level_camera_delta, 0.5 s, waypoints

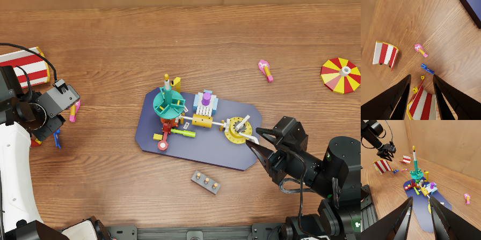R 160 627 178, -68 39 62, 68 4 73, 33. L -325 715 266, -6 92 39, 65 33 -68, 43. Camera 886, 0 94 33, 100 0 0

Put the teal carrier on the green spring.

R500505479509493506501 L452522581501507541495
